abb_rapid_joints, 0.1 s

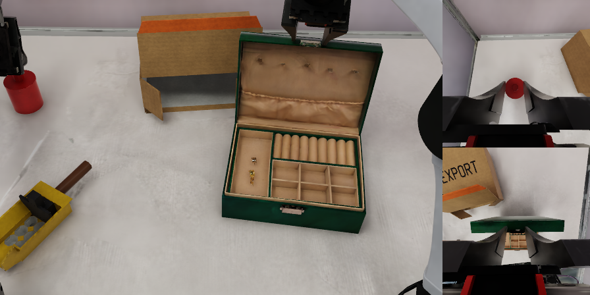R joints 25 111 120 -67 18 27, 419 -144 244, 59 -6 -80, -11 -99 0, 43. L joints 12 106 63 18 15 7, 510 396 120, 92 -2 -40, -3 -100 0, 39. Camera -246 -5 699, 67 0 -74, 1 -100 1
T_ROB_R: MoveAbsJ [25.4,110.9,119.6,-66.8,18.5,26.7], vmax, fine, tool0;
T_ROB_R: g_MoveTo 43.0;
T_ROB_L: MoveAbsJ [12.2,106.2,63.2,18.4,14.5,6.8], vmax, fine, tool0;
T_ROB_L: g_MoveTo 39.4;

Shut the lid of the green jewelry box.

T_ROB_R: MoveAbsJ [25.1,110.0,117.0,-61.1,19.7,26.5], vmax, fine, tool0;
T_ROB_R: g_MoveTo 43.3;
T_ROB_L: g_MoveTo 40.3;
